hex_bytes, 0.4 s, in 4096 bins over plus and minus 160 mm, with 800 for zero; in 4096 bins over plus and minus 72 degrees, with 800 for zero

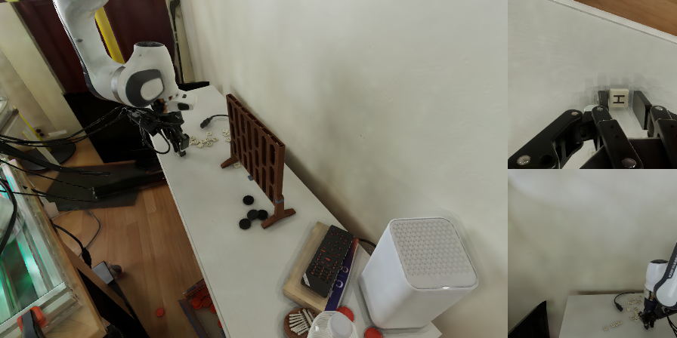R -272 551 676, -1 100 0, -71 0 70, 32. Camera 568, -2 69 72, 100 3 0

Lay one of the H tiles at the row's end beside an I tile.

7FC803802800800800A35
